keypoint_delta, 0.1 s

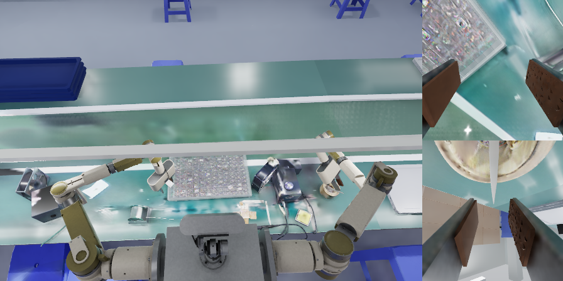R 692 1261 520, 55 66 -51, 68 0 73, 30. L -240 1221 508, 0 100 0, -61 0 -79, 66. Camera 1372, 0 84 54, 100 0 0

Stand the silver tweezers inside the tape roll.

R497485503497502497503502503 L500500500497500497503500504
